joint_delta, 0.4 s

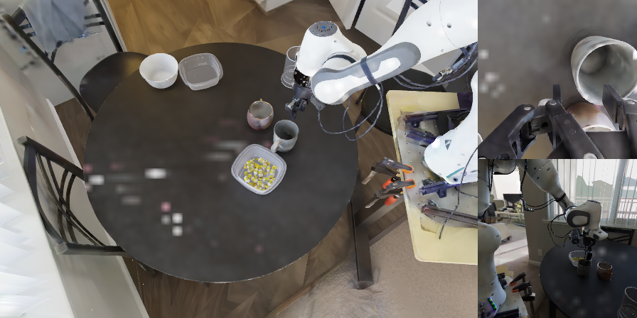R joints 31 18 -42 -129 26 142 11, 531 -101 164, 3 5 -100, 64 76 6, 46. Camera 680 552 1053, 4 -46 -89, -100 -7 -1

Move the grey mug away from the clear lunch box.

R475548533514554520465499
